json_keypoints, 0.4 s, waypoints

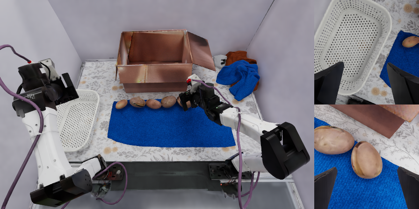R 353 -129 124, 77 40 -50, 51 -86 10, 92. L 249 411 303, 68 29 -68, 39 -92 0, 69. Camera -126 23 852, 51 2 -86, 0 -100 -2
{"right": {"points": [260.4, -176.7, 183.5, 324.4, -80.9, 118.3, 381.3, -176.7, 129.5]}, "left": {"points": [167.5, 376.3, 384.9, 266.0, 369.5, 303.4, 231.3, 451.6, 303.4]}}

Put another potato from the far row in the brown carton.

{"right": {"points": [258.6, -183.8, 160.8, 320.4, -87.5, 94.2, 379.0, -182.7, 105.5]}, "left": {"points": [167.4, 376.3, 385.0, 265.9, 369.3, 303.4, 231.2, 451.7, 303.4]}}
